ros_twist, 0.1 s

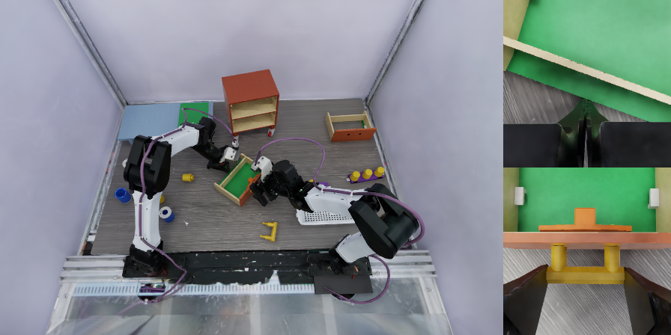R 261 -52 56, 49 63 -60, 79 -61 0, 68. L 362 76 19, -18 -67 -72, -95 30 -3, 1. Camera -164 -24 929, 51 0 -86, -1 -100 -1

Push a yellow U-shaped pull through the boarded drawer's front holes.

right_twist: {linear: {x: -0.003, y: -0.002, z: -0.003}, angular: {x: 0.00, y: 0.00, z: 0.00}}
right_gripper: {position: 0.086}
left_twist: {linear: {x: -0.015, y: -0.016, z: 0.001}, angular: {x: -0.01, y: 0.01, z: -0.05}}
left_gripper: {position: 0.002}
